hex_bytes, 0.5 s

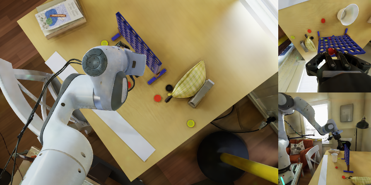R -14 1008 241, 29 92 25, -57 -4 82, 31. Camera 1266, 0 99 12, 100 0 0

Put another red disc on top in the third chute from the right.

6F78868218016B5758CC8
